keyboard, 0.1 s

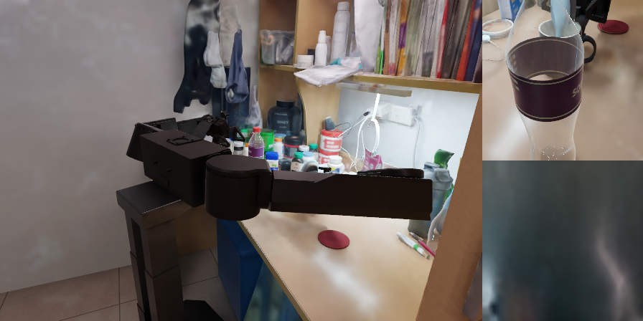R 234 406 1000, -39 -12 91, -92 0 -39, 90. L -24 359 1219, 74 27 -61, -64 0 -77, 99. Base. Camera 540, 0 34 94, 100 0 0

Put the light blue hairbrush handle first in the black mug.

R> d4 s5 L> d8 f3 q1 B 0 0 0.1
